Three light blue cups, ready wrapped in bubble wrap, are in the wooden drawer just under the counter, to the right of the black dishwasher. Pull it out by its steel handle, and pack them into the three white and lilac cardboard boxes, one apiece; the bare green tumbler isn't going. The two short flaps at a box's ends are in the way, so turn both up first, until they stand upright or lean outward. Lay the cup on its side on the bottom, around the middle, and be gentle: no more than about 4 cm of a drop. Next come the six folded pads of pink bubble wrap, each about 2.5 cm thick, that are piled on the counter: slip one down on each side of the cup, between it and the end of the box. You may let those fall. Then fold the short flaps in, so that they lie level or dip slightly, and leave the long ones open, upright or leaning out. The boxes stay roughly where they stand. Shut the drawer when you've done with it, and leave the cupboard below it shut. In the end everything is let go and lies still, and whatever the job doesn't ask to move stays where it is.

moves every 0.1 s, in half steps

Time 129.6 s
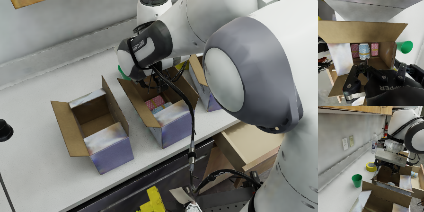C554 R488682401495599511452488587088e536555305

R538536426473500486500
R527544450481500489500
R517534470488500493500
R513526481491500495500
R509516487494500496500
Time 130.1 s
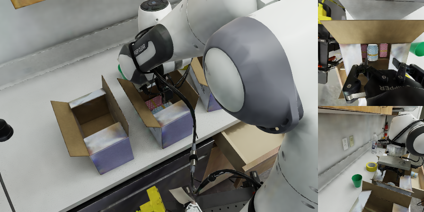C554 R492687394499600503452497588088e536555305

R506510490494500496500
R506506490
R506506490
R506506493
R503504496
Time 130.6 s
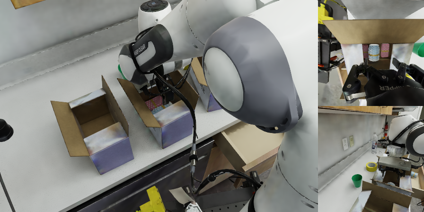C554 R492688393500600501452499588088e536555305

hold
hold
hold
R498498505
R498498505
hold
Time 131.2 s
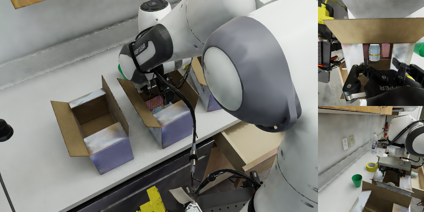C554 R493688393500600500452500588088e536555305

hold
hold
hold
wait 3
R502472499
R502442499
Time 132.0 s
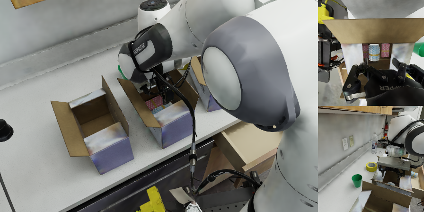C554 R493688393500600500452500588088e536555305

R499390498
R500344496
R464336475505500502500
R428348455508500503500
R381400431509502505500
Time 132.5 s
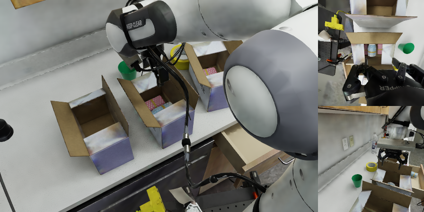C554 R486663392500600501450499587088e539551295

R350448417510504506500
R336482412510506506500
R333496415510506506500
R337498427512508506500
R335498437514508507500
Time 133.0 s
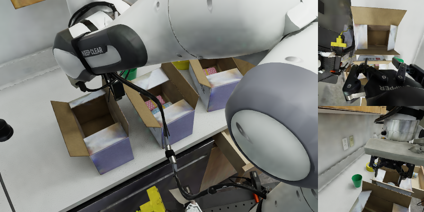C554 R459658376498600505450494587088e537550290

R358500453512508507500
R380502466510506506500
R425504487505506506500
R457504503505506506500
R478504510503506505500
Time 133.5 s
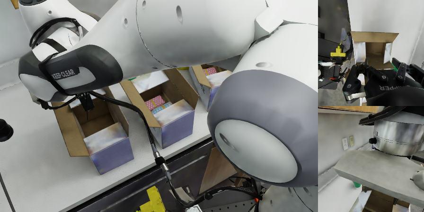C554 R440657367497599510451490587088e532552292

R487504510503506505500
R488502508503506505500
R490502507503506505500
R492502506502504504500
R495502503
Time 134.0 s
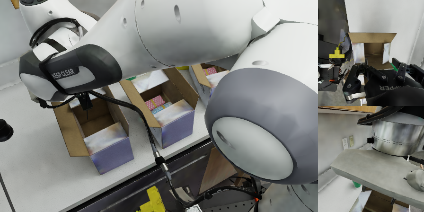C554 R439657369495599511453488588088e531552292

R496502500
hold
hold
hold
hold
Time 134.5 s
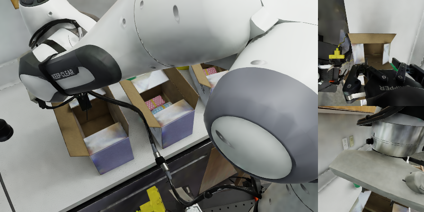C554 R438658369495599511454488588088e531552293

hold
R492516526510492506500
R484534550519484511500
R480570569531478518500
R481600576537474522500
R486616564537480522500
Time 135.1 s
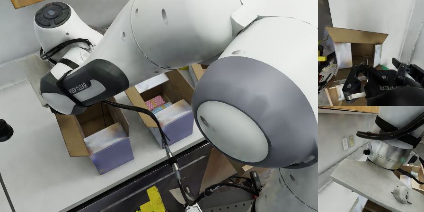C554 R433666380483595527448468580088e528554298

R490618549534488521500
R486590544526494517500
R478562542518496514500
R479528530509498509500
R483506521506500504500
